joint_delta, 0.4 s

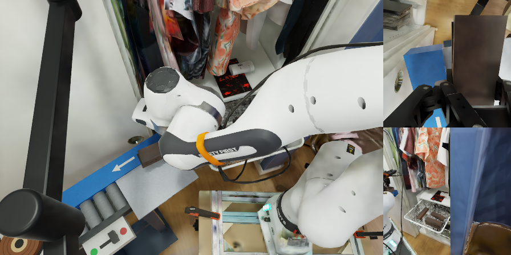R joints 64 -13 2 -149 -1 137 -51, 394 -171 214, 2 0 -100, -47 88 -1, 46. Camera 322 146 968, 1 -45 -89, -100 -2 0

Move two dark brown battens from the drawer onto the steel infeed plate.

R517511508519497480456460
